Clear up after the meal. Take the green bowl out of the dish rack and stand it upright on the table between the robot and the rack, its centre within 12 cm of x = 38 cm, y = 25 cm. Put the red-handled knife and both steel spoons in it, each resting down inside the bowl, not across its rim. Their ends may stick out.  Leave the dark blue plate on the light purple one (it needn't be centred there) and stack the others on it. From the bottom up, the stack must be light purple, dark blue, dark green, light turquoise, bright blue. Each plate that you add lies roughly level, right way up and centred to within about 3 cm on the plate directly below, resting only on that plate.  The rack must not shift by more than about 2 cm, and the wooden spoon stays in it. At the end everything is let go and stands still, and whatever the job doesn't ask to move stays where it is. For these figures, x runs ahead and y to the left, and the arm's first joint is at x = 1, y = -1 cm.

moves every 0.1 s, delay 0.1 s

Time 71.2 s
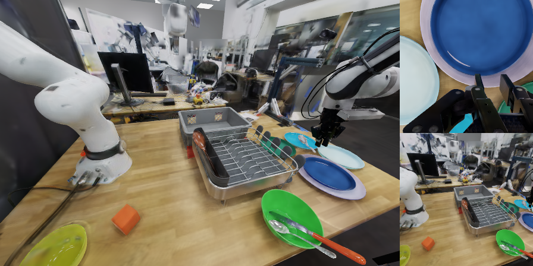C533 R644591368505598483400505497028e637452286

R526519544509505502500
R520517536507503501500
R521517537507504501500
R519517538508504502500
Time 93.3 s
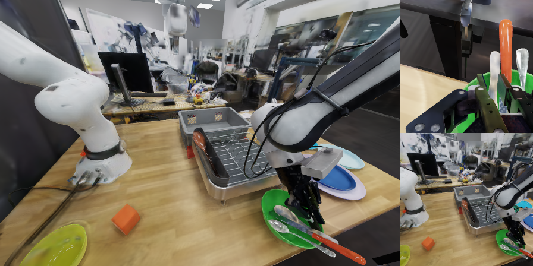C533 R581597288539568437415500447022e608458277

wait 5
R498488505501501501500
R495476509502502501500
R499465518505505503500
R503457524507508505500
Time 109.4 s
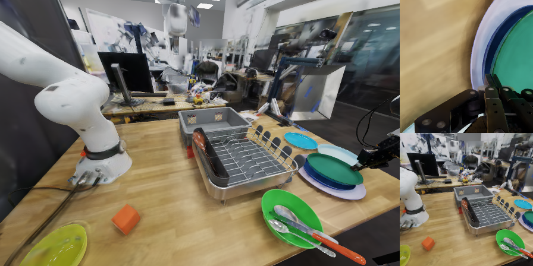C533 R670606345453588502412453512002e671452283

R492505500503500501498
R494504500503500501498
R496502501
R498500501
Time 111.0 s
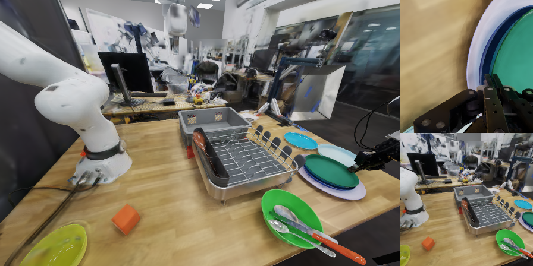C533 R668608344452588505413452511009e671453283

R500499500500500500507
hold
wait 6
R503487500
R506475500
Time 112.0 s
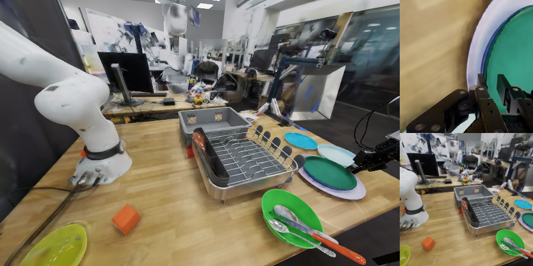C533 R668608345453588505413452511020e671452283

R514466501499501500500
R519460501498502500500
R527465504497502500500
R533471507497503499500
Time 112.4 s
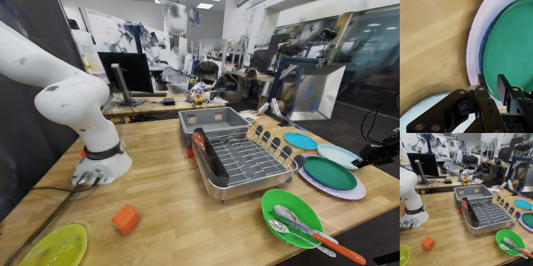C533 R673600347454588508412453511020e671449280

R532480509496503500500
R535489514496503500500
R538497517496503500500
R541502520496503500500
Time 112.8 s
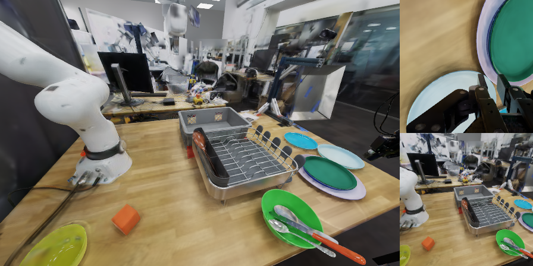C533 R683592350456589510412455513020e671446277

R543510523496503500500
R545516524495503500500
R544520525495503500500
R543523525495503500500
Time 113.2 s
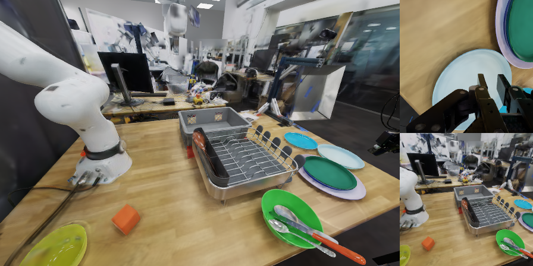C533 R695591357458590512411456516020e675450279

R539524524495503501500
R535524521495502501500
R530522517495502501500
R524519513495501501500
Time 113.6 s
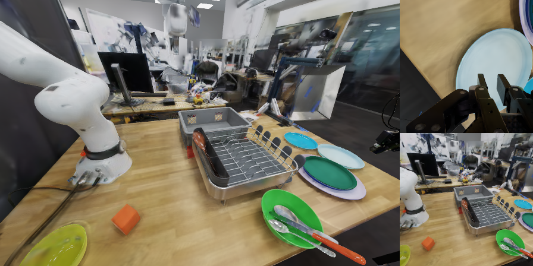C533 R705595363459590513412457519020e679457283

R519517510495501501500
R516515508495501501500
R515514506495501501500
R514514504495501501500
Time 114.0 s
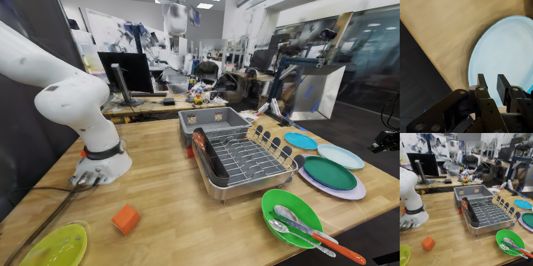C533 R710597367459590513412457520020e681461285

R513513503495501501500
R513513502495501501500
R513513502495500501500
R510513501496500501500
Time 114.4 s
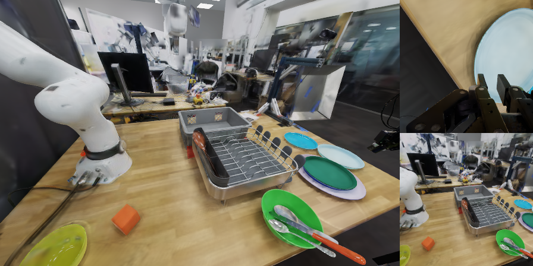C533 R713598369460590514412458521020e682464286

R508512499496500501500
R506512498495500501500
R504511497495500501500
R504510497495500501500
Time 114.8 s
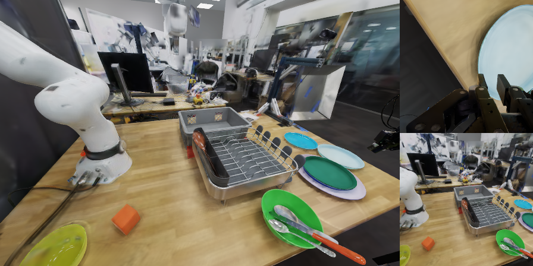C533 R714598369460591514412458521020e683465287

R504510497495500501500
R504509498496500501500
R503507499
R502504500
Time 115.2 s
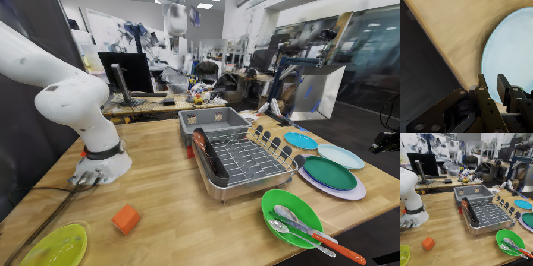C533 R715600369459591510412458523020e684467288

hold
R499498500
R498497500
R498497499
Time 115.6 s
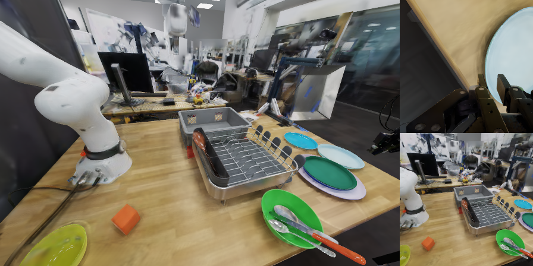C533 R716601369459591510412458523020e685469288

R498498499
R498498499
R498498499
R498498499
R498498499
R494508500
R490516500
R489522500
R493521500
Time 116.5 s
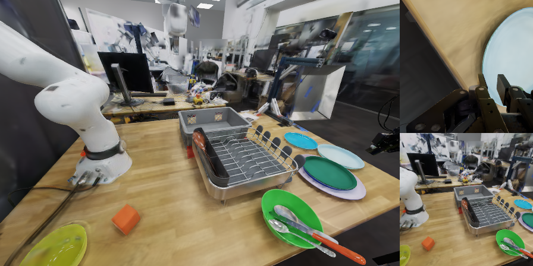C533 R714602369458590509413457523020e685469288

R496522502
R497522504502501497500
R498521505502501497500
R498520505502501498500
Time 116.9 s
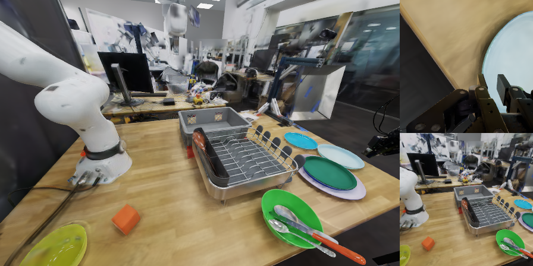C533 R711606368457590508413457523020e685471289

R498519505502501498500
R500515505502501498500
R500515506502501498500
R500515507503501498500
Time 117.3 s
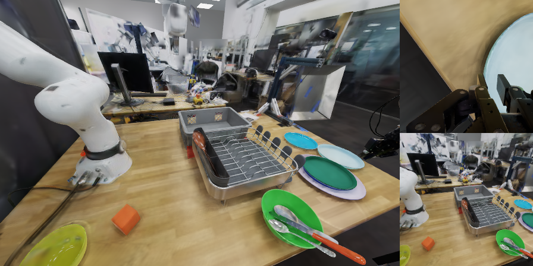C533 R709609368457590508413457523020e685472290

R500516507503501498500
R501514507503501498500
R502512507503501498500
R503510507503501498500
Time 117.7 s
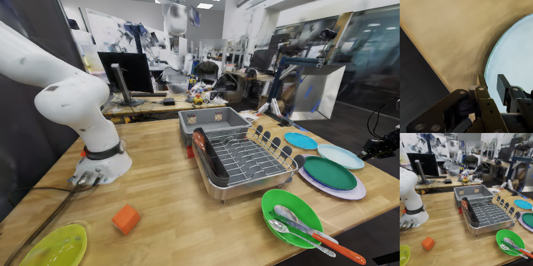C533 R709611368457590507413457523020e685473290

R503509507503501498500
R503508507503501498500
R503508507503501498500
R502508506
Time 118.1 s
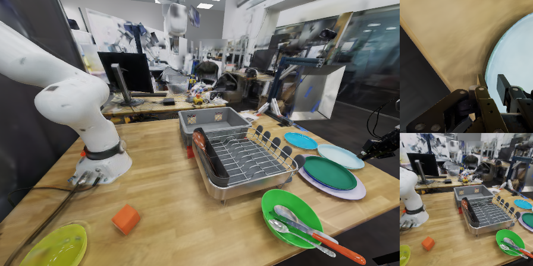C533 R709612369458590508413457523020e685473291

R502506504
R502504502
R502501501
R502499501
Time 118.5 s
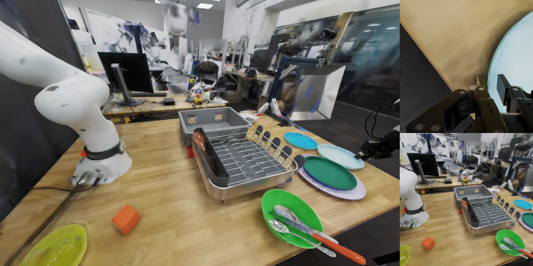C533 R709614370459591510412458523020e684475291

R502498500
hold
hold
hold
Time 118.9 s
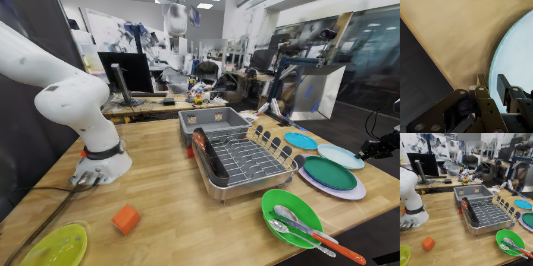C533 R710613370459591511412458523020e685475291

hold
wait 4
R499500499499500500480
R499500499499500500480
R499500499499500501483
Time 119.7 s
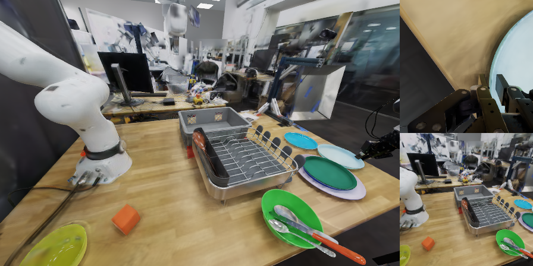C533 R710613370460591510412458523013e684475291

R499500499499500501493
hold
hold
hold
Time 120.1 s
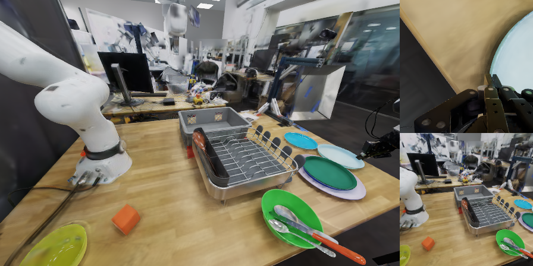C533 R709613370459591510412458522003e684475291

hold
hold
hold
hold
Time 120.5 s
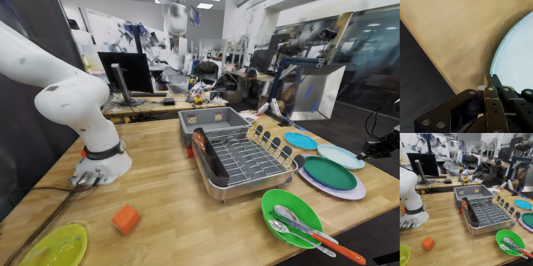C533 R709613370459591510412458523003e684475291

R503500502
R506500504
R508499505
R508498506
R509492506
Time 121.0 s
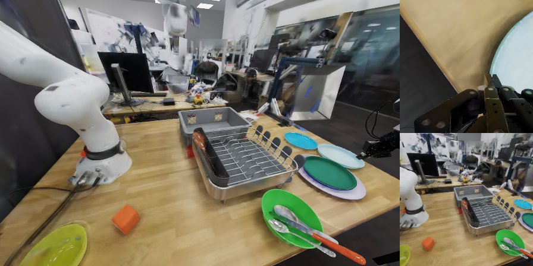C533 R710613370459591510412458523003e685476292

R509487506
R507474504
R506462502
R502456499
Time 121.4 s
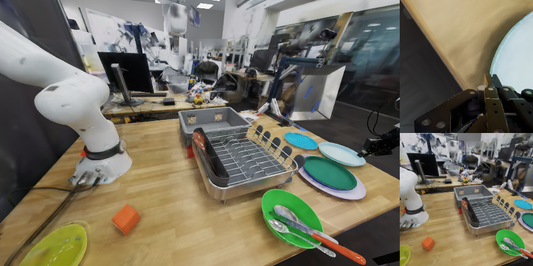C533 R712611372459590510413457523003e685475291

R500453497
R498464494
R497476491
R496487489
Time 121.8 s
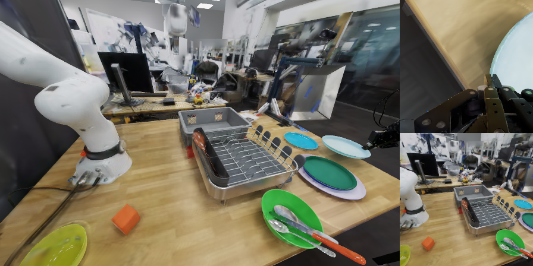C533 R714600375458590511413457523003e684471290

R496493488
R496494489
R497493490
R497492493
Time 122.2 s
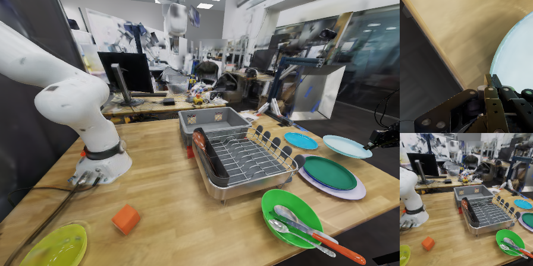C533 R713600373458590510413457523003e684470289

R498493496
R499496498
hold
R500502501
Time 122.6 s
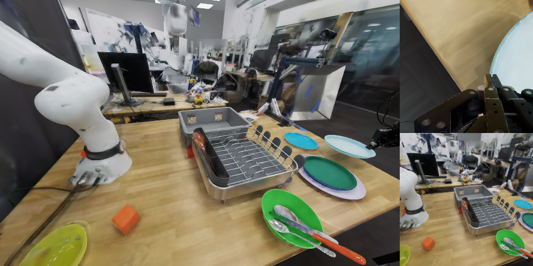C533 R712597371458590509412457523003e683467288

R500503503
R501503504
R501502504
R502502503
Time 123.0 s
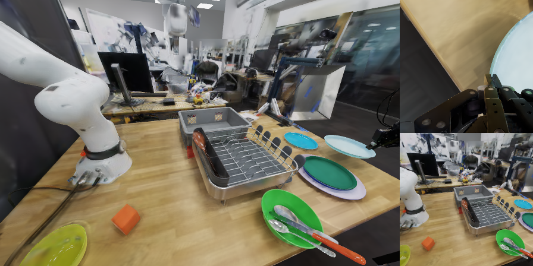C533 R712597371459591509412458523003e683466288

R502502502
R502502501
R501502501
R501502501
R489501492500499500498
R477500482501498500498
R478500482
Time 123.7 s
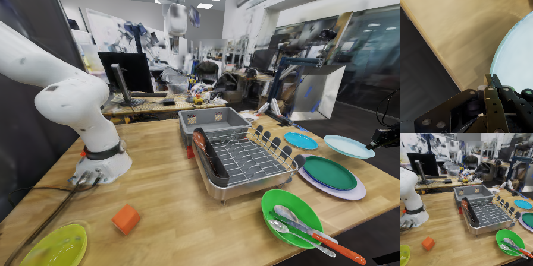C533 R711598371459591509412458523003e683466288

R471495476501497501498
R466490472502495501498
R461488468502495501498
R467488473502496501498
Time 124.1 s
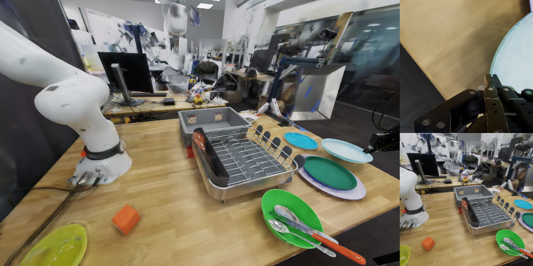C533 R704600366459591508412458522003e681462286

R465489472503496501498
R463490471503496501498
R460492469503496502498
R467492474503497501498
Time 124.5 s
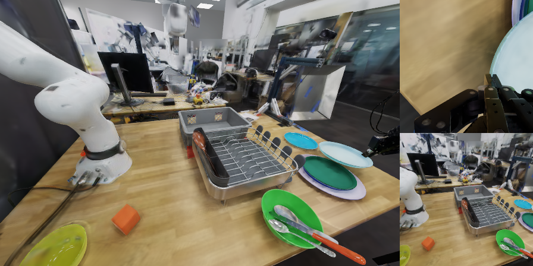C533 R694600359458590506411457518003e678456284

R466494475503497501498
R464496475503496501498
R462498475503496501498
R468498479503497501498
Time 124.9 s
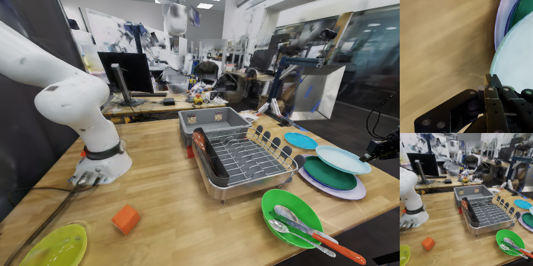C533 R684601352457590505411457515003e675452282

R472500483503497501498
R477501487503498501498
R480502490503498501498
R483502493503498501498
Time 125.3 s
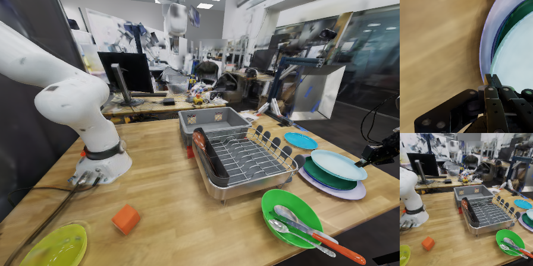C533 R675603347456590504411456513003e673451281

R486501495503499501498
R489500497503499501498
R491500498503499501498
R491501498
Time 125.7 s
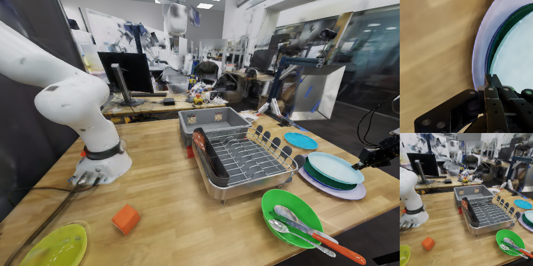C533 R671605345456590503411456511003e672451281

R491502499
R491503499
R493502500
R495502500
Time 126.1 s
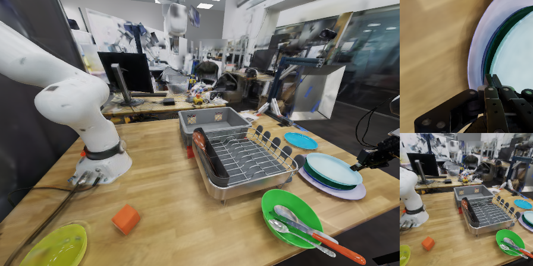C533 R669606344456589504411455511003e672451281

R497501501
R498500501
R499500502
R499500502
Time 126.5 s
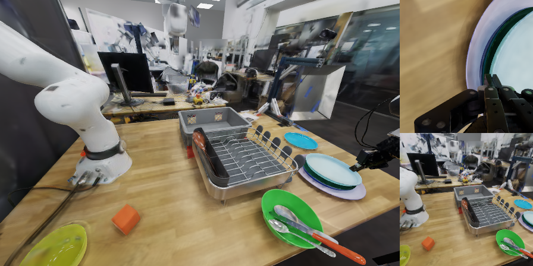C533 R669606344455589504411455511003e671451282

hold
hold
hold
hold
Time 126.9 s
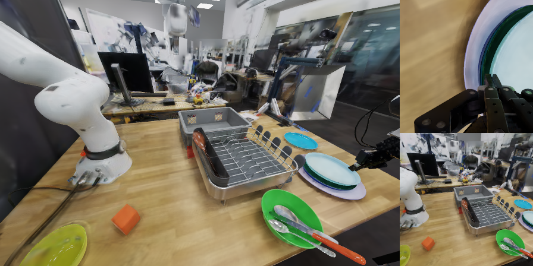C533 R668606345455589505411455510003e671451282

hold
hold
hold
hold
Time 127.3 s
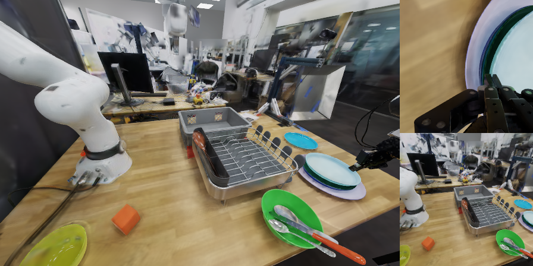C533 R668606344455589505411455510003e671451282

hold
R499500500500500500515
R499500500500500500515
R500500500500500500513
hold
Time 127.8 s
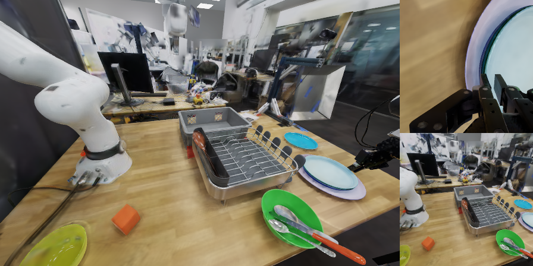C533 R668606344455589505411455510016e671451282

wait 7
R503488500
R505476499
R508466505500502499500
R509458508499503499500
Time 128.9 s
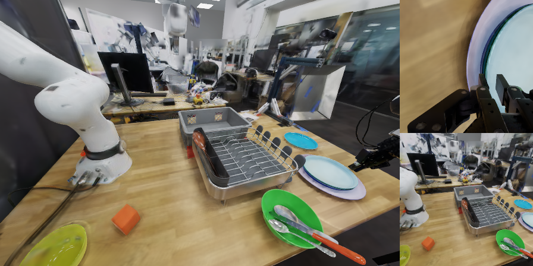C533 R670604345456590507411456510018e671450281

R509458517498504499500
R509462525497504500500
R507472524496503500500
R507483531496504500500
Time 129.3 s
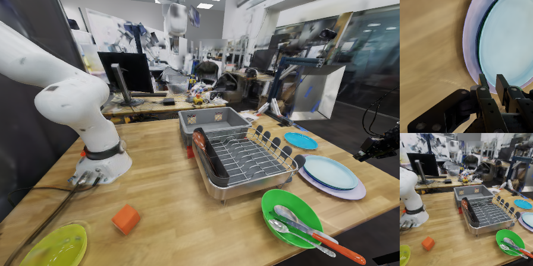C533 R674594352458590510411457512018e669446277

R508491536496504500500
R508496542496504500500
R509504546495504499500
R509511548495505499500
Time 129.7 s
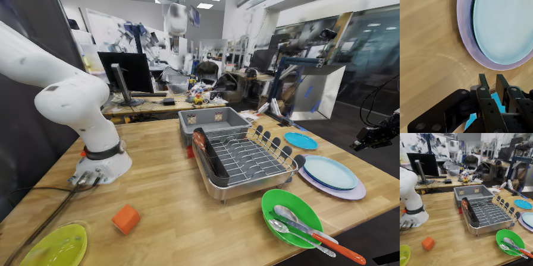C533 R676589362459591512411458516018e668447279

R509515549495505499500
R509519549495505500500
R509521549495504500500
R510522549495504499500
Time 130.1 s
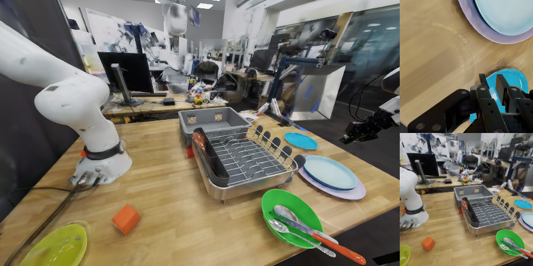C533 R678591376461591513411459521018e668454285

R509524548495504499500
R508523544495504499500
R507522539495504499500
R507520532495503499500
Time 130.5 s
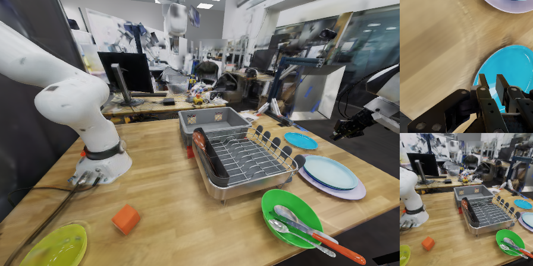C533 R679595389463592514412460525018e669464292

R506516524496503499500
R506514520496502499500
R506512515496502500500
R505510513495502500500
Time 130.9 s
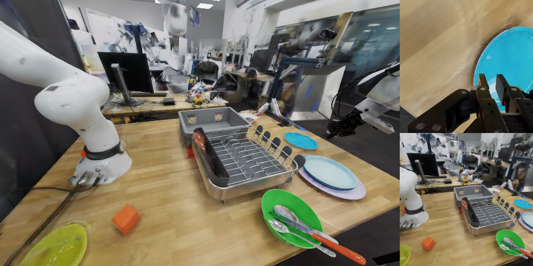C533 R680599397464592515412461528018e669471296

R505510511495501500500
R505510510495501499500
R505510509496501499500
R504510508496501499500
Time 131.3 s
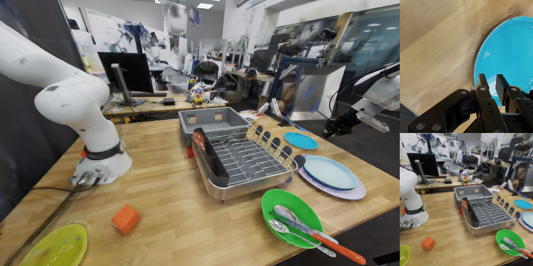C533 R681600400464592515412461529018e669475297

R504509505496501499500
R504508502495501499500
R504507500495501500500
R504506499495501500500
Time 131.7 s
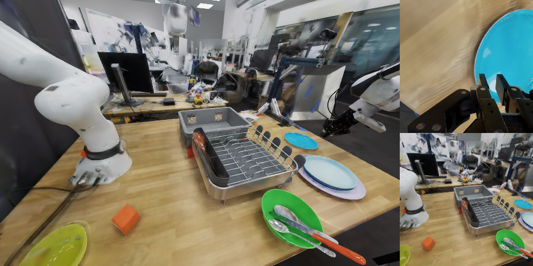C533 R681601403465592515412462529018e669477298

R504505498495501500500
R503505497496500500500
R503505498497500500500
R502504499
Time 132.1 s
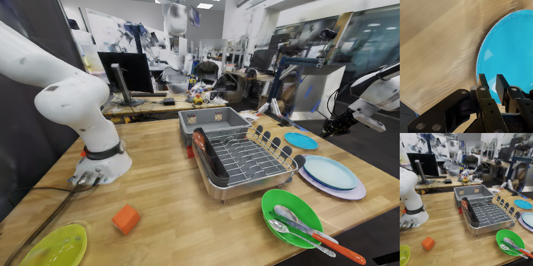C533 R681601402465593513413462530018e669478299

R501502500
hold
hold
hold
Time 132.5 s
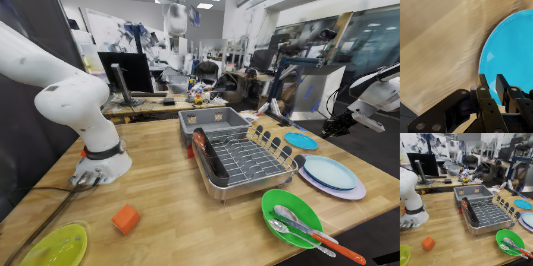C533 R682602402465593512412463531018e669480299

hold
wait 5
R500509502500497500500
R502517505500495500500
R503519506500495500500
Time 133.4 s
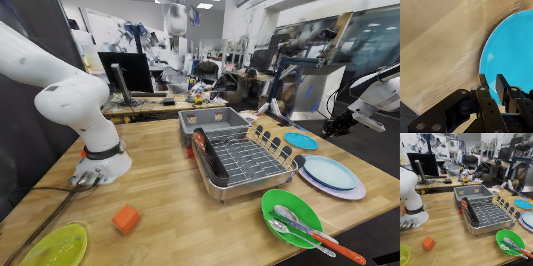C533 R682603402465593511412463531018e670481299

R501522507501495500500
R499521507501495500500
R497519507502495500500
R496516507502495500500
